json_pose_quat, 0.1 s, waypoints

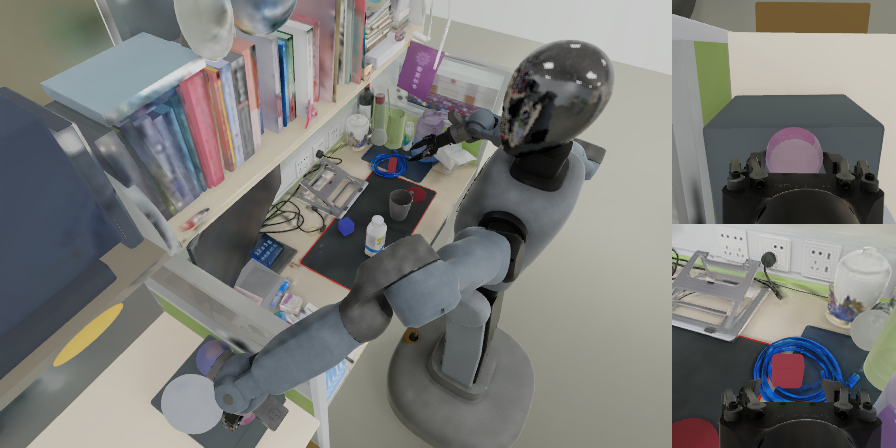R 432 -435 97, 72 28 -64, 36 -93 1, 68. L 334 681 166, 23 0 -97, 0 100 0, 61. Camera 7 793 1158, 35 -54 -76, -84 -54 0
{"right": {"position": [0.432, -0.435, 0.097], "rotation": [0.076, -0.890, -0.169, -0.417], "gripper": 0.068}, "left": {"position": [0.334, 0.681, 0.166], "rotation": [0.114, 0.002, 0.993, 0.002], "gripper": 0.061}}

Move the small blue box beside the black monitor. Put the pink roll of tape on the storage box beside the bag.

{"right": {"rotation": [0.077, -0.890, -0.170, -0.415]}, "left": {"position": [0.333, 0.680, 0.165], "rotation": [0.113, 0.003, 0.994, 0.001], "gripper": 0.084}}
